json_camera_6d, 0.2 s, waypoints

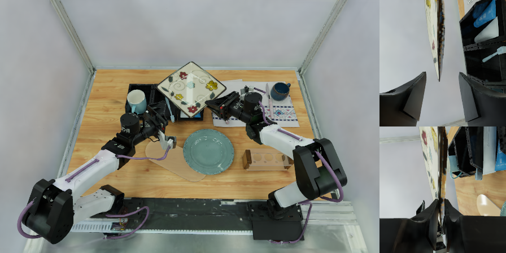R 78 -92 905, -68 -47 56, 18 64 75, 8. L -100 -63 879, 70 -47 54, -16 64 75, 55. Camera 947, -1 -51 -86
{"right": {"position": [0.078, -0.092, 0.905], "rotation": [0.713, -0.610, 0.346, 0.180, 0.636, 0.750], "gripper": 0.008}, "left": {"position": [-0.100, -0.063, 0.879], "rotation": [0.698, 0.615, -0.366, -0.164, 0.635, 0.755], "gripper": 0.055}}

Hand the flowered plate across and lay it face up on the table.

{"right": {"position": [0.079, -0.090, 0.908], "rotation": [0.722, -0.598, 0.348, 0.178, 0.646, 0.742], "gripper": 0.000}, "left": {"position": [-0.087, -0.083, 0.888], "rotation": [0.697, 0.628, -0.346, -0.187, 0.626, 0.757], "gripper": 0.055}}
